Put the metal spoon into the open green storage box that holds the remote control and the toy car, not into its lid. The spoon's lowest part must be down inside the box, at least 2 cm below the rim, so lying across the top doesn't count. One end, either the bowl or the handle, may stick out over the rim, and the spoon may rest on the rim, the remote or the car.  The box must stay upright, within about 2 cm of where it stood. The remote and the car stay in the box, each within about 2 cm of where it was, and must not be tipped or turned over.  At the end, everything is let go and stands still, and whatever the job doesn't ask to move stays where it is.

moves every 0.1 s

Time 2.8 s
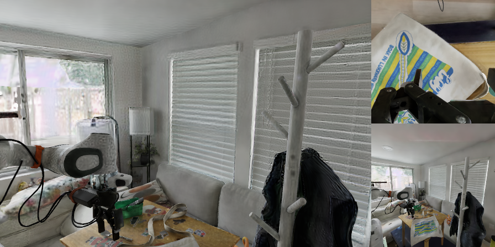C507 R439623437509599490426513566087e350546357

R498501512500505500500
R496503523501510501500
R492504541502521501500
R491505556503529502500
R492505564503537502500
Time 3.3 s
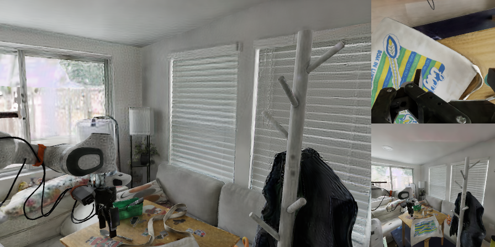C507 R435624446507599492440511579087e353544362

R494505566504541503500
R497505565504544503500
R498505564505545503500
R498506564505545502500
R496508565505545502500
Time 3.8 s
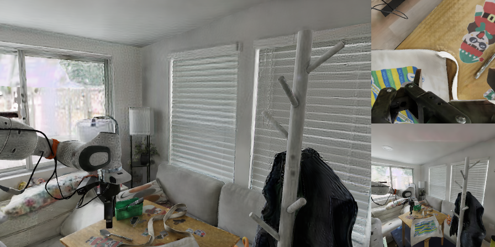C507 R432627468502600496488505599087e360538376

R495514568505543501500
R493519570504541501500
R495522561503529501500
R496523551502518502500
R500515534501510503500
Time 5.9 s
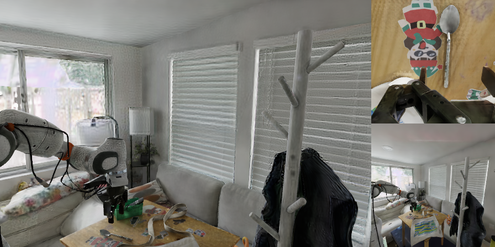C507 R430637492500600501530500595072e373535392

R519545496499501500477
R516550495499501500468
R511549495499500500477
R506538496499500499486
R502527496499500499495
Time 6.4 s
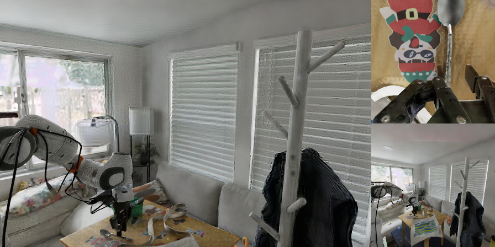C507 R435653492498600501531500595035e381536398

R500515496
R500507495
R501504494
R501503494
R501503494
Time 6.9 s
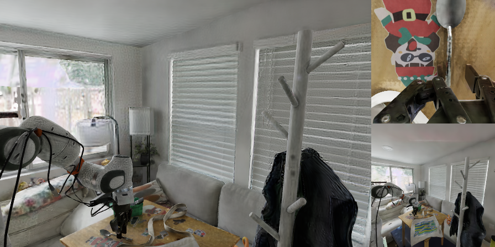C507 R435655492498600501531500595035e383536399

R501503494
R500502494
R500501495
R500500497
R500498498
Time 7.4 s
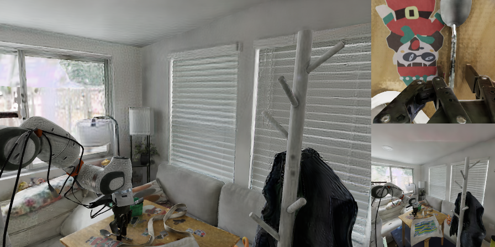C507 R435656491499600500531500595035e383536399

R500497498
R500497499
R499498499
hold
hold
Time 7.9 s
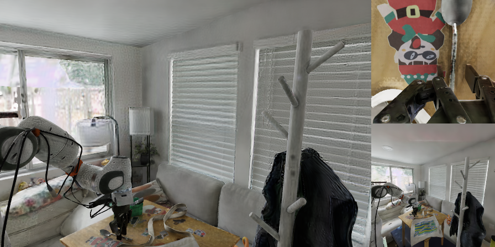C507 R435655491500600500531500595035e382536398

hold
hold
hold
R499500501500500500464
R499500501500500500464
R500500500500500500467
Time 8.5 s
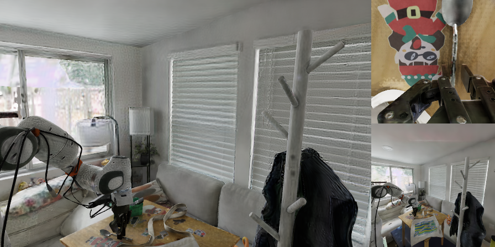C507 R435655491500600500531500595019e382536398

R500500500500500500476
R500500500500500500485
R500500500500500500493
R500500500500500500493
R500500500500500500493
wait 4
R500488500
R500477500
R501454504500498500493
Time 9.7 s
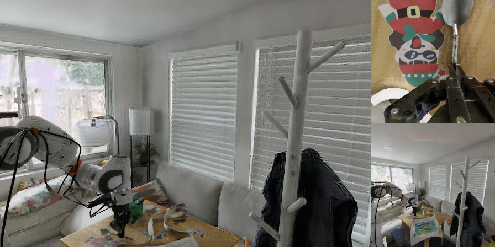C507 R435653491501600500531500595007e381536398

R501435509499495499493
R503427528499489498493
R504428544499482497493
R507448563498476495493
R510469577497472494493
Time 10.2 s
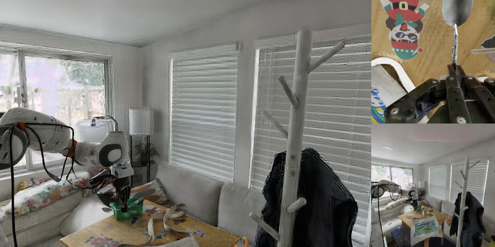C507 R437629502510599501517497599007e379536397

R512491588497470495493
R514505595496469496493
R516510595497472497493
R517511593497475498493
R515509578498481499493
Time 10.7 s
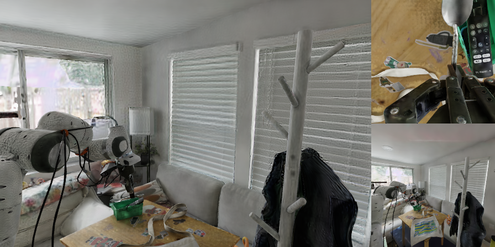C507 R440628532520598505484499599007e395541413

R513506564498486501493
R510504542498491502493
R508501525497494502493
R506500513497496501493
R504499507497496501493
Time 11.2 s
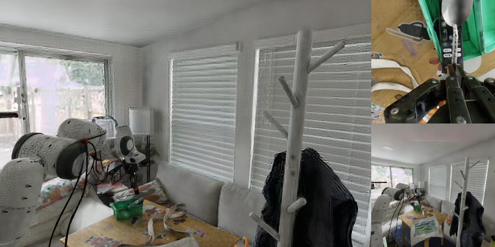C507 R442629544520598506477499597007e403548423

R503500505498496501493
R503501504498496501493
R503502504498497501493
R503502503
R502502502
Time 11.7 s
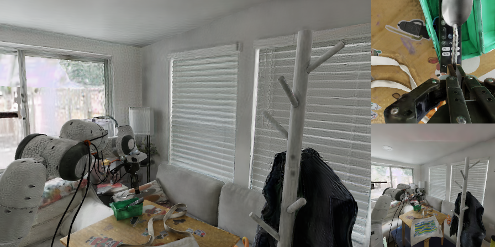C507 R443629545519598505474500597007e404549425

hold
hold
R500499499
R500498498
R500498498
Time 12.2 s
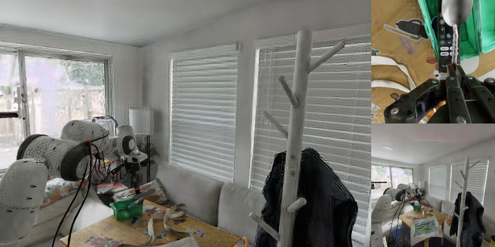C507 R443630546518598505474500596007e404550426

R500499498
R500499498
R500499498
R500499498
R499504498502500495493
R498510498503500491493
R496516499505500485493
R494521498506500482493
R493522497506500483493
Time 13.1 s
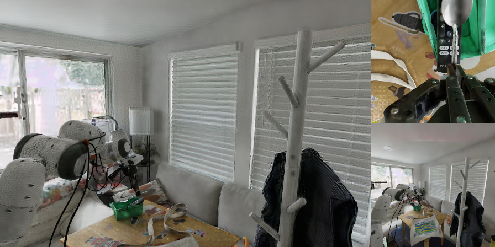C507 R443633547532595507472502596007e402549426

R492521495506501487493
R494516495505501492493
R496512495504501496493
R498507496504501498493
R498504497504501499493
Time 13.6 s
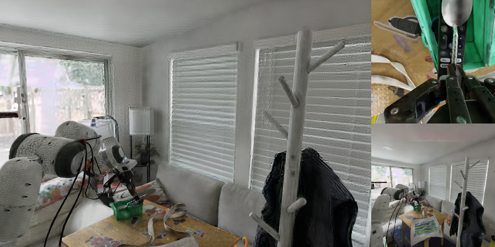C507 R442638546540591509472503596007e400548425

R498503498504501500493
R497502498503501500493
R496502498503501500493
R496503498503501500493
R497503498
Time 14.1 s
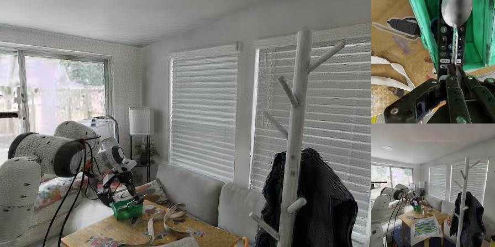C507 R442639546540591510472501596007e400547424

R498502498
hold
hold
hold
hold
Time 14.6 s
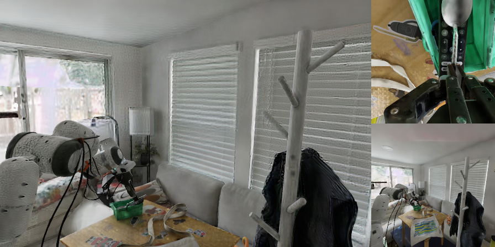C507 R441639545541591511472500596007e399547424

R501500501500500500514
R501500501500500500514
R501500501500500500514
R501500501500500500506
hold
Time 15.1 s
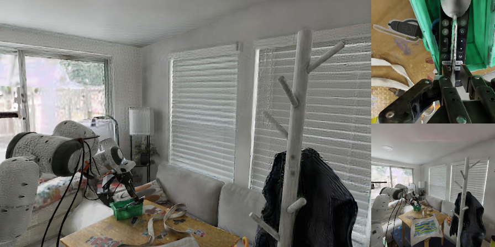C507 R441639545541590511473500596021e399546423

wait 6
R496492500
R493483499
R490469498498500509540
R487457496495500517540
R488452494491499526540
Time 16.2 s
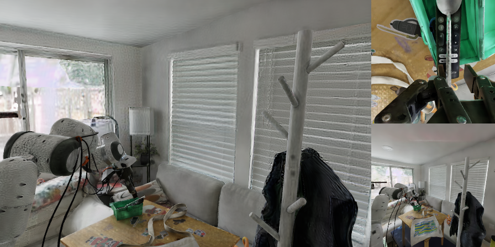C507 R440631545534593510474499597036e399546423

R491451496489498532540
R492457499490497531540
R492465505492496529538
R492482509494496522529
R491494510496496515521
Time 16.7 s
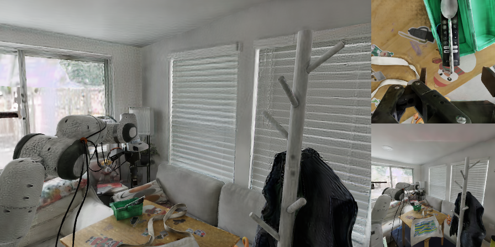C507 R440616542508600501476501597079e403549425

R490502509498496510512
R489503507498496508500
R488501504498496506500
R489499502498497506500
R492499502499497504500
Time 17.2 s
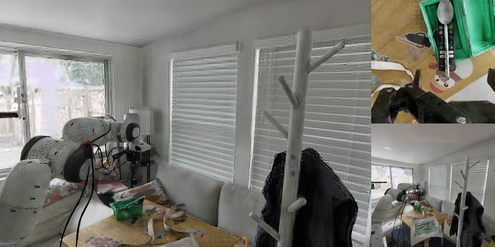C507 R438616544502600500474501596087e406551428

R495500502500498503500
R498501501
hold
hold
hold
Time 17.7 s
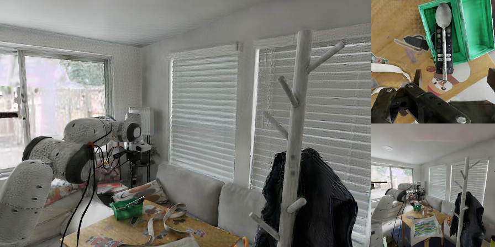C507 R437616544499600500472500596087e407552429

hold
hold
hold
hold
hold
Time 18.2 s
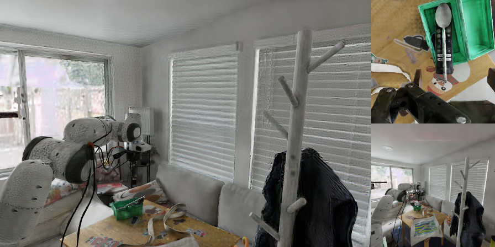C507 R437616545499600500472500596087e407552429

hold
hold
hold
hold
hold
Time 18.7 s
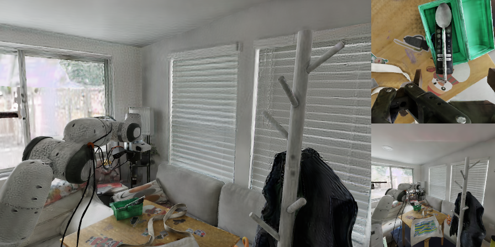C507 R437616545499600500472500596087e407552429

done
